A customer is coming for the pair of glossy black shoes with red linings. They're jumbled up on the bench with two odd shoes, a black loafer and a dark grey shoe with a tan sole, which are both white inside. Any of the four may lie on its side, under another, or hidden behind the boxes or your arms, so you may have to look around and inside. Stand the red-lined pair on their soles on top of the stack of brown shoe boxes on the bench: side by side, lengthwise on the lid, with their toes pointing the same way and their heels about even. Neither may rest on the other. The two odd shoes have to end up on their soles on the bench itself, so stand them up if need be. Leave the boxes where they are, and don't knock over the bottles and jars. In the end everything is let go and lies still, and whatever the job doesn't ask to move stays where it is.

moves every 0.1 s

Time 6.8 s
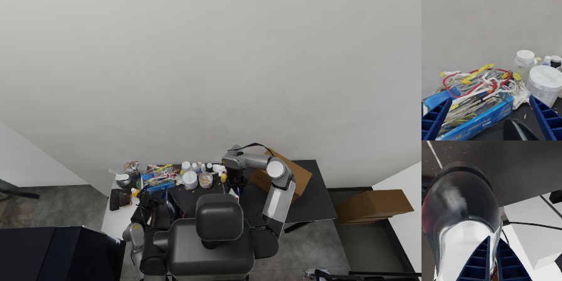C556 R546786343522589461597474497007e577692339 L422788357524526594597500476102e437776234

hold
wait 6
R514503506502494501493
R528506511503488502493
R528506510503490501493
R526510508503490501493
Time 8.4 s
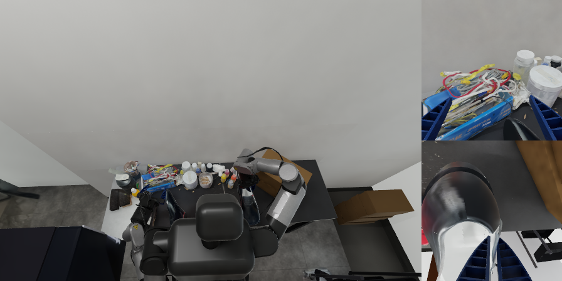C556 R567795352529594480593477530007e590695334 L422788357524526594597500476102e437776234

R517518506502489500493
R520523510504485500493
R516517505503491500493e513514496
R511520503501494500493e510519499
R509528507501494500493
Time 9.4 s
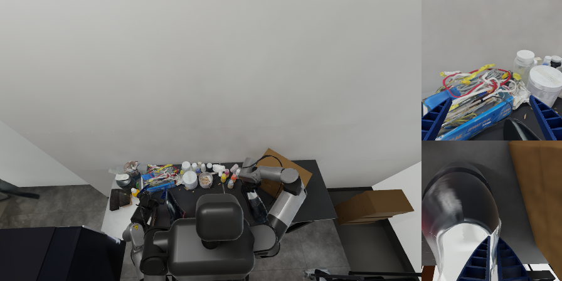C556 R577815358532595493584475548007e595709334 L422788357524526594597500476102e437776234

R501512501
R501510502
R502509502
R502508501
R502507501
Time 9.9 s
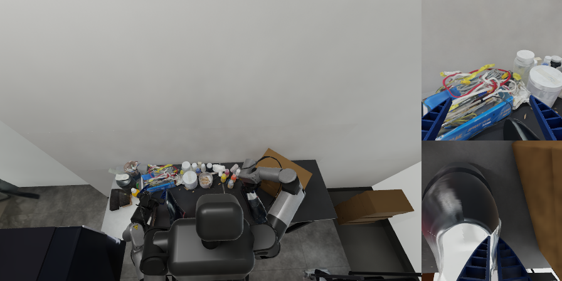C556 R577819359531595493584476548007e594712335 L422788357524526594597500476102e437776234

R501507501
R501507501e501510500
R501504501e502509499
R500502500
hold
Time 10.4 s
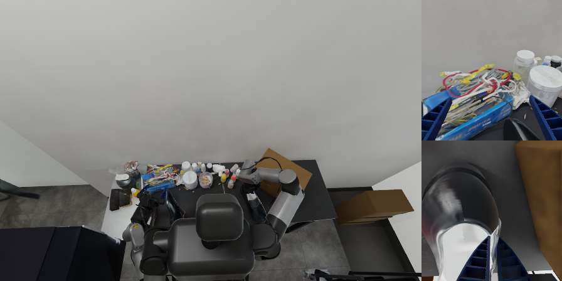C556 R577821359531595493584476548007e594714335 L422788357524526594597500476102e437776234

hold
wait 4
R500503500499501500493
R500505499499502499493
R499506498499503499493
R499506498
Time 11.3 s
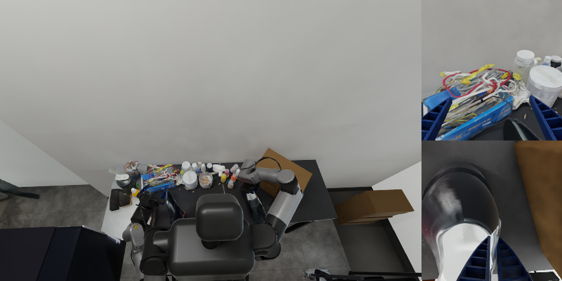C556 R577823359532594491585475546007e593716335 L422788357524526594597500476102e437776234

R499506499
R499506499
R500506499
R500504500
R500502500
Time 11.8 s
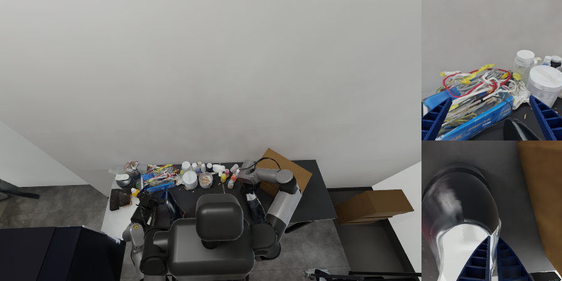C556 R577824359533594491585475546007e593717336 L422788357524526594597500476102e437776234

R500500500
hold
R500499500
hold
R500500500500500500522
R499500499500500500522
R499500499500500500517
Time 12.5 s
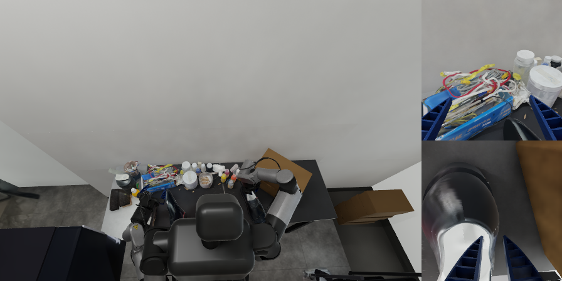C556 R577824359533594491585475545027e593716336 L422788357524526594597500476102e437776234

hold
hold
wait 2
R496489501
R492478503
R490472505
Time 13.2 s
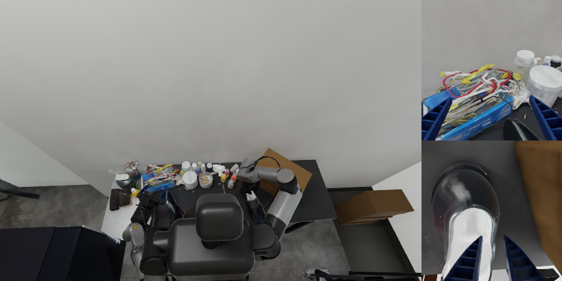C556 R575819359533594490585475546028e593714336 L422788357524526594597500476102e437776234

R490472505
R491472505
R490472505
R494483503
R497494502e497492501
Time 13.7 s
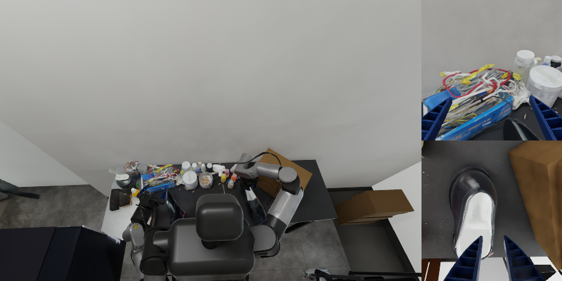C556 R571808360533594491585475546028e592708336 L422788357524526594597500476102e437776234

Re498495501
hold
hold
hold
R486498495498494502506
R472495490497489504506
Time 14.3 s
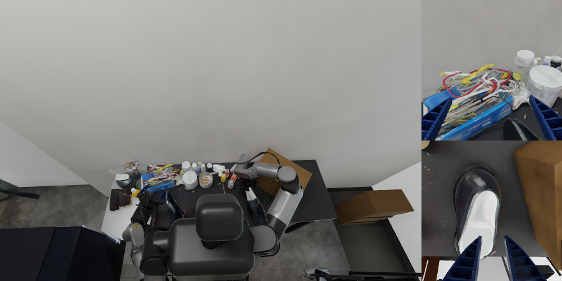C556 R568807359532594491584477550031e591707336 L422788357524526594597500476102e437776234

R471494491497489504500
R472493491497488504500
R469493489496487504500e485489506
R474494491497489504500e486488506
R475493492498488503500
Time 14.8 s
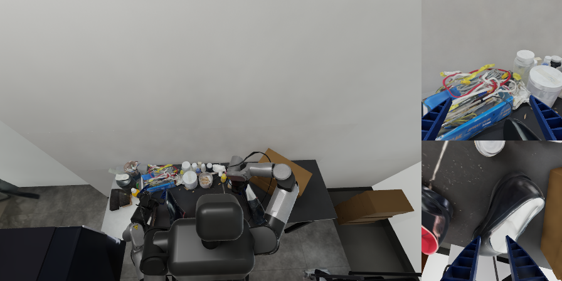C556 R554804353527596491573486567033e585703339 L422788357524526594597500476102e437776234

R471493489497486503500
R475495490497489503500
R476495491497488503500
R472495489497486503500e480492506
R477496492498489502500e481490505
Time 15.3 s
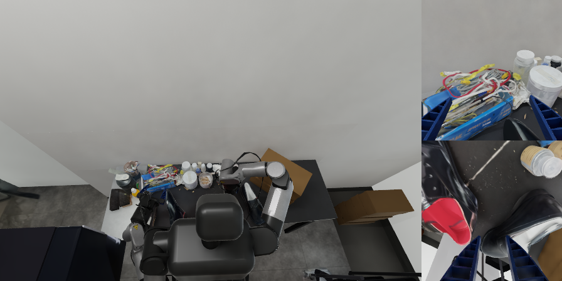C556 R541802347524597491557494582033e577702341 L422788357524526594597500476102e437776234

R483498495498490501500
R483499494498489501500
R481499493498489501500
R489499496499493500500
R492501496499495500500e487494502
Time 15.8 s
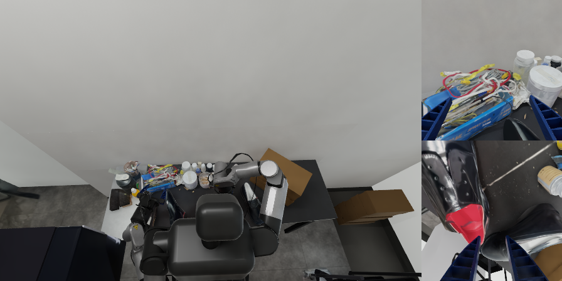C556 R534802344524597492544497590033e570701343 L422788357524526594597500476102e437776234

R492502497499495500500e487494502
R492503498499495500500
R494503498499496500500
R495503497499497500500
R495503497499497500500
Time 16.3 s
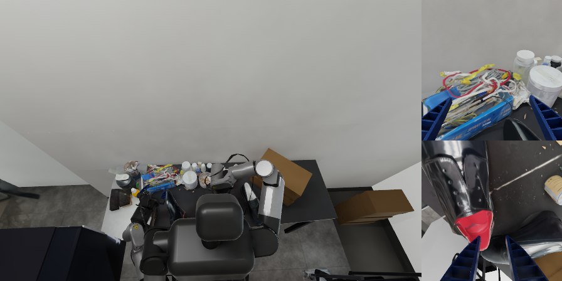C556 R531803342525596492537498593033e566700343 L422788357524526594597500476102e437776234

R494503498499497500500
R494502498499497500500
R496501499
hold
Re497496500
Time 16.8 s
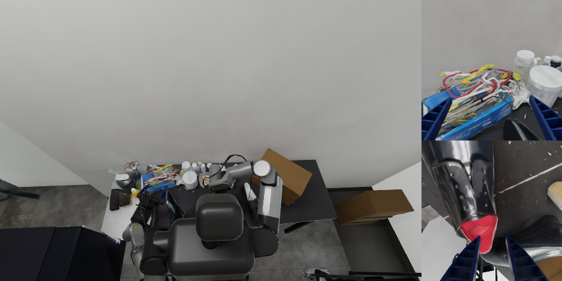C556 R529804342525596491534499594033e564701344 L422788357524526594597500476102e437776234

Re497496500
hold
hold
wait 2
R503513499
R506525498
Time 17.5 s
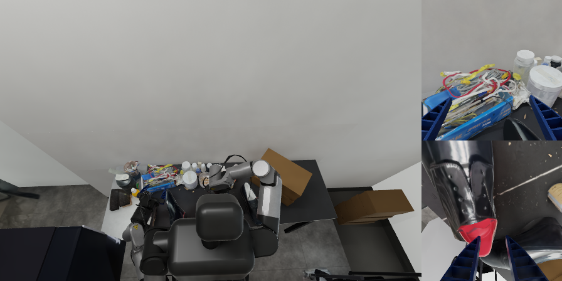C556 R529807342525597492534499594033e563702344 L422788357524526594597500476102e437776234

R508529496500500500500
R507526496
R505516497e505518501
R505513497e506519501
R503514497
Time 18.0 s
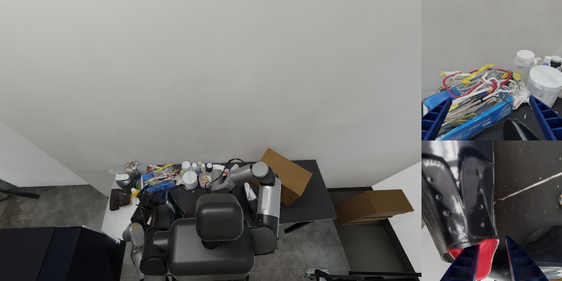C556 R532817341525597492533499594033e565710345 L422788357524526594597500476102e437776234

R504514497
R502509499
R502507499
R502507499e504511500
R502508499e504513499
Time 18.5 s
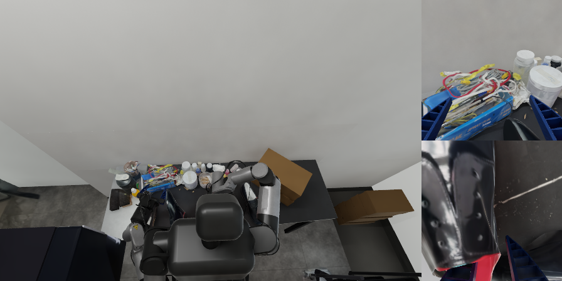C556 R533821340525597492533499594033e566714345 L422788357524526594597500476102e437776234

R501507498
R502506499
R502507499
R502507499
R501504499
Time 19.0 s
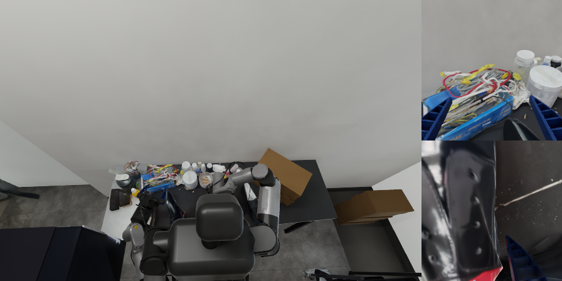C556 R534824340525597492534499594033e567716345 L422788357524526594597500476102e437776234

hold
hold
hold
R500500500500500500467
R500500500500500500467
R500500500500500500480
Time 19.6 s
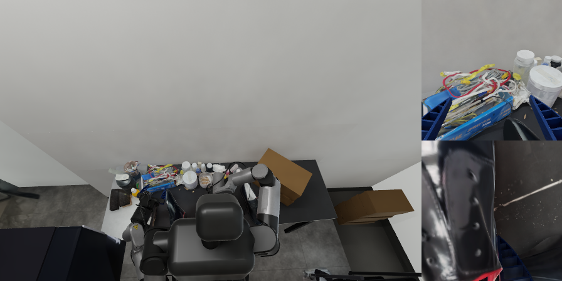C556 R534824340525597492534499594010e567716345 L422788357524526594597500476102e437776234

R500500499500500500490
R500500500500500500491
R500500500500500500491
R500494500
R500488500
R500479502
R499474504
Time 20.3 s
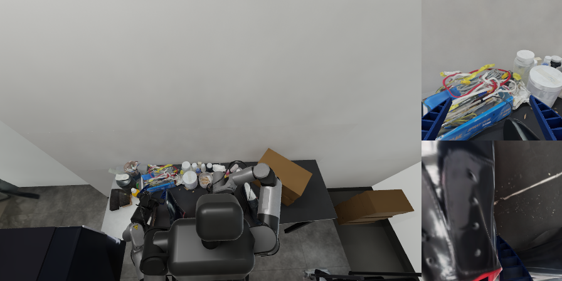C556 R534819340525596491534499594009e568713344 L422788357524526594597500476102e437776234

R498469505
R499466505
R499478505
R499491504
R499498501
